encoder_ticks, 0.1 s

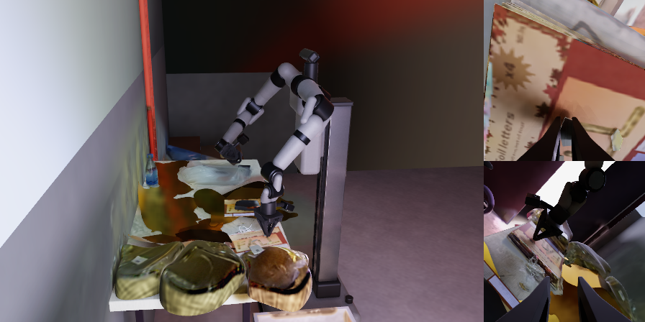R joints -39 27 -71 -74 -4 -63 -19, 323 107 203, -28 96 0, 67 20 71, 21. L joints -39 83 -69 -84 -71 -41 -12, 246 484 44, 1 1 -100, -45 89 1, 8. Camera 480 1865 840, -9 -93 -34, -100 10 0
1604,2353,1245,1201,2002,1328,1837,21,1608,2997,1268,1093,1241,1585,1911,8

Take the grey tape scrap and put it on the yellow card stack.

1604,2353,1245,1201,2002,1328,1837,22,1608,2996,1268,1094,1241,1585,1913,23
